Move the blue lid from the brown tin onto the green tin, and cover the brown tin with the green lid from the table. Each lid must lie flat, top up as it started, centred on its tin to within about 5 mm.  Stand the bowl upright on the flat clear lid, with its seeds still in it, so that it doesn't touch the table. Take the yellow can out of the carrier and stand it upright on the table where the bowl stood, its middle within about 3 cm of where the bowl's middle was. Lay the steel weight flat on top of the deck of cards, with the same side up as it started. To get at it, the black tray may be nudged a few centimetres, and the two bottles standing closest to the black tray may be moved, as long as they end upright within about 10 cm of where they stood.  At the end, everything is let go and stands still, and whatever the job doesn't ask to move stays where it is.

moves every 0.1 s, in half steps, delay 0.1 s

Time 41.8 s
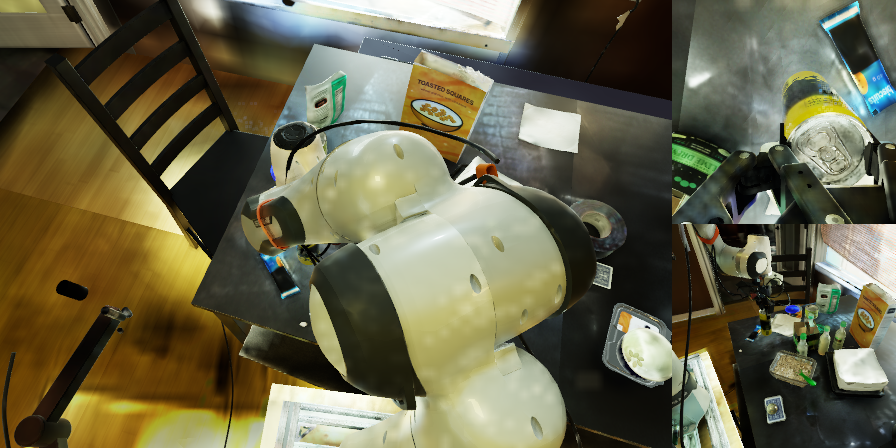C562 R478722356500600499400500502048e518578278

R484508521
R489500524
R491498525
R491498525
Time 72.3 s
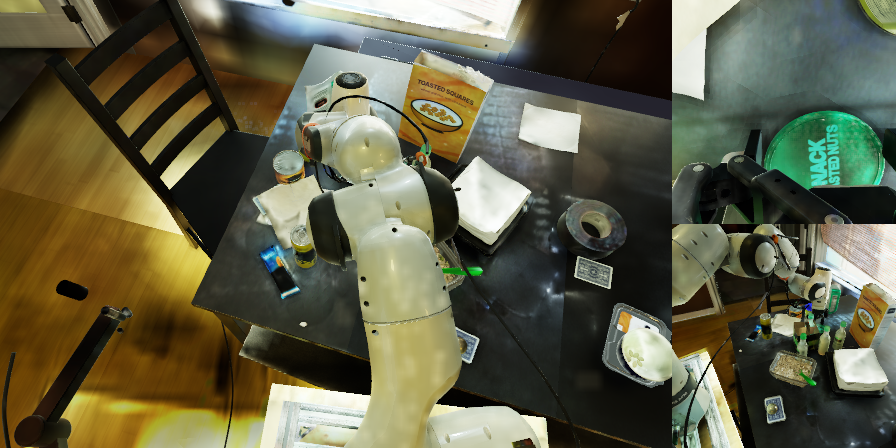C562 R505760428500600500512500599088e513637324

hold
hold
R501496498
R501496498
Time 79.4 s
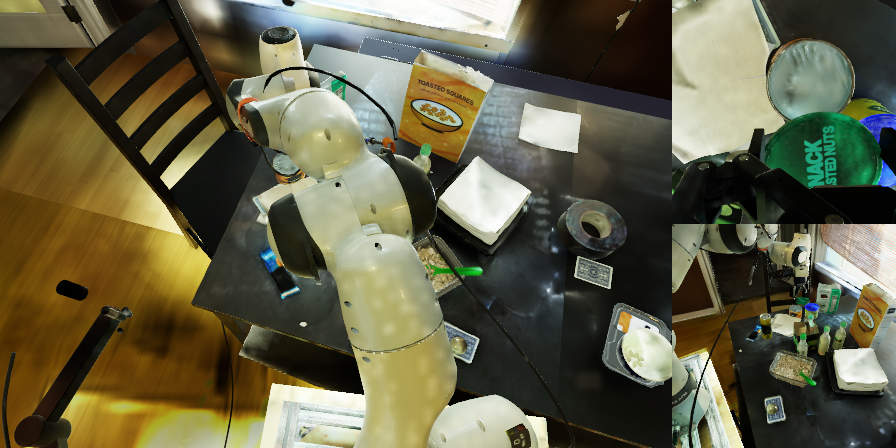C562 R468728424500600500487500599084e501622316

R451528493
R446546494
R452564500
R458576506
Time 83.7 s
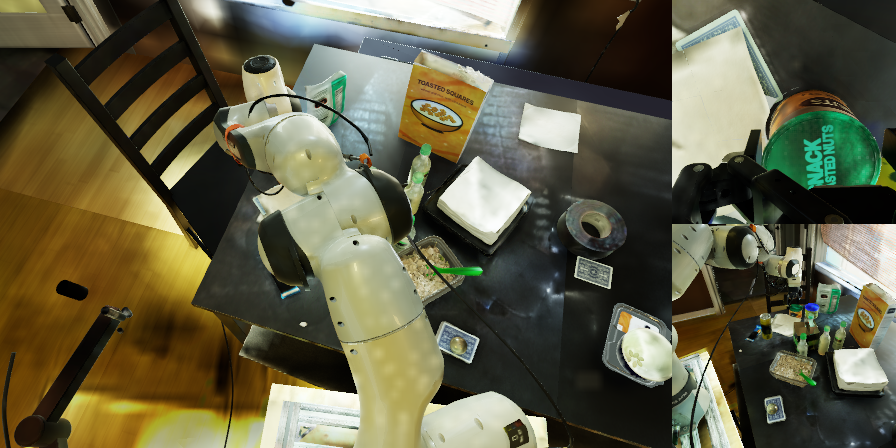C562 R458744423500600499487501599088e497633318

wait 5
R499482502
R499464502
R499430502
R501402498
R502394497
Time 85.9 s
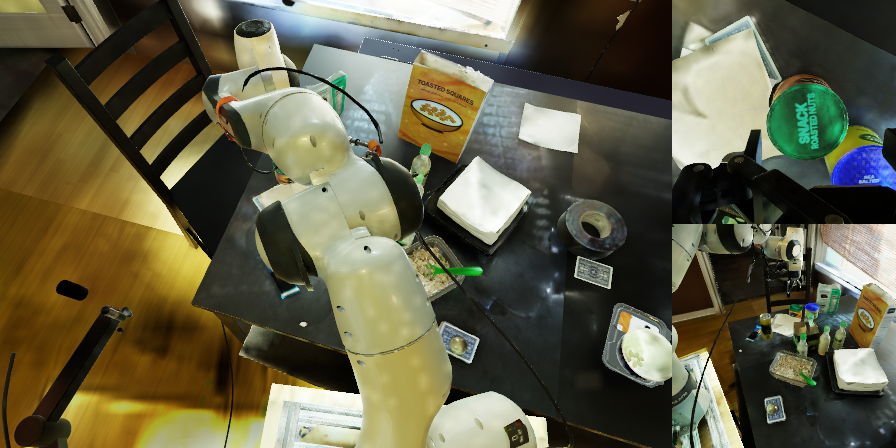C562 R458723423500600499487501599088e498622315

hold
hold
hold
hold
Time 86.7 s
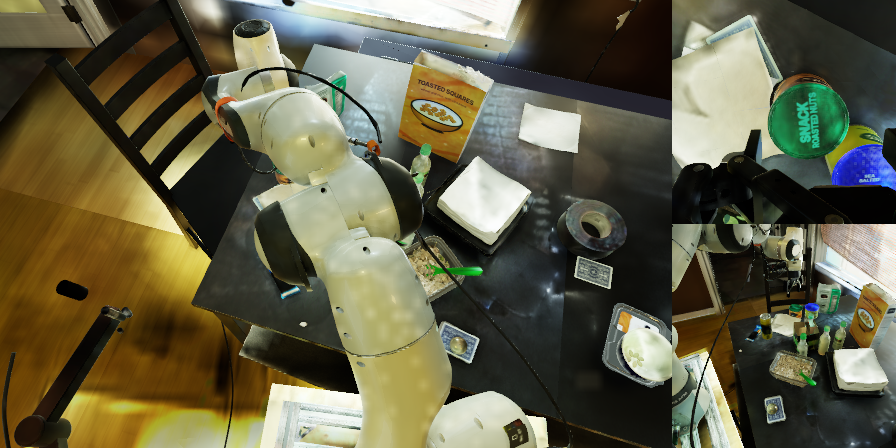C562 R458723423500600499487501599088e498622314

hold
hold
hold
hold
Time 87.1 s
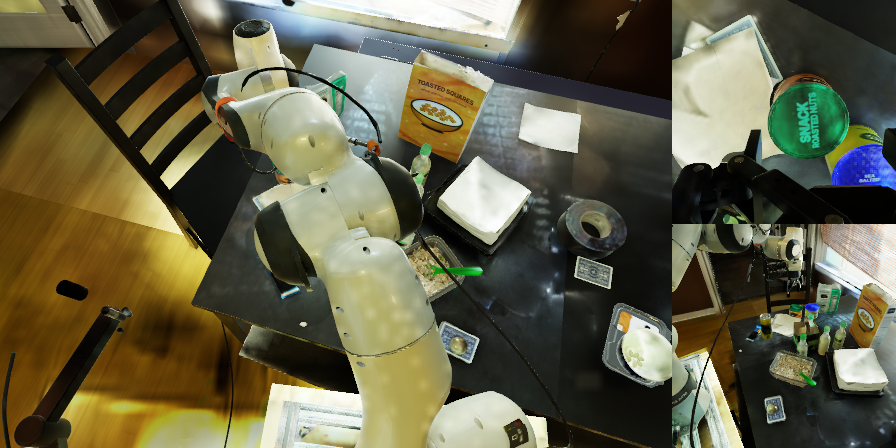C562 R458723423500600499487501599088e498622314

hold
hold
hold
hold
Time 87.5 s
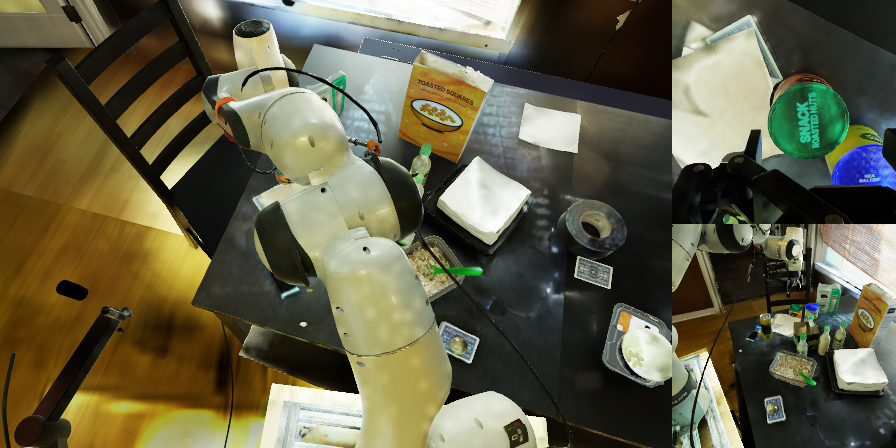C562 R458723423500600499487501599088e498622314

done
